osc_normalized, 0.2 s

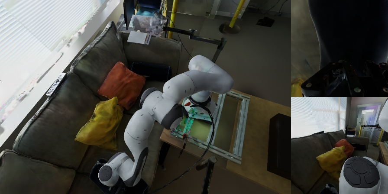R 269 632 292, -1 1 -100, 1 100 1, 26. Camera 49 629 1448, 26 -49 -83, -89 -45 -1

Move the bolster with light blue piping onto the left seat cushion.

[0.005, 0.003, -0.016, 0.000, 0.000, 0.000, 1.00]
